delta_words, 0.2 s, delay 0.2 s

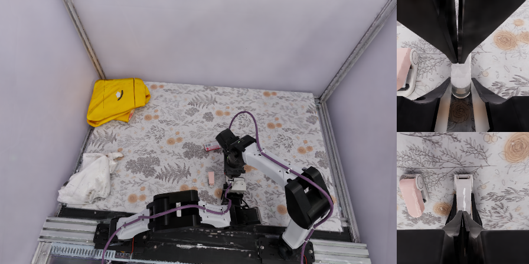R 148 917 350, 1 99 17, 100 0 -4, 3. L 149 969 329, 4 25 97, 100 1 -4, 27. Camera 987, 1 86 52, 100 -2 0

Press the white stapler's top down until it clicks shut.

R right 5 up 31 away 39 tipnear 4 open 1 L right 1 up 5 tipaway 0 close 12
